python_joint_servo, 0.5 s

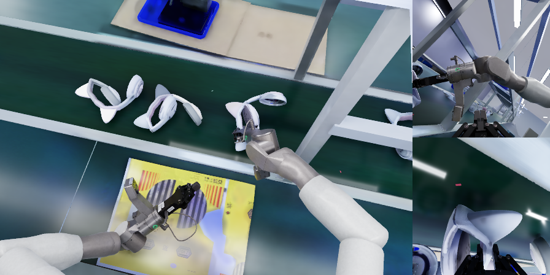R joints 74 10 -98 -54 -85 -36 19, 624 20 60, 54 28 -79, -50 87 -3, 13. L joints -21 57 84 -97 -110 -50 -52, 361 113 167, 64 -65 41, -70 -28 66, 0. Camera 105 25 1091, 41 10 -91, 23 -97 0
right.servo_j([1.299, 0.176, -1.707, -0.944, -1.475, -0.630, 0.330])
right.gripper.move(0.013)
left.servo_j([-0.371, 0.987, 1.472, -1.696, -1.912, -0.878, -0.906])
left.gripper.move(0.000)

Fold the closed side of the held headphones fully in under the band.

right.servo_j([1.267, 0.138, -1.731, -0.870, -1.506, -0.595, 0.281])
right.gripper.move(0.030)
left.servo_j([-0.369, 0.985, 1.470, -1.697, -1.915, -0.881, -0.905])
left.gripper.move(0.070)
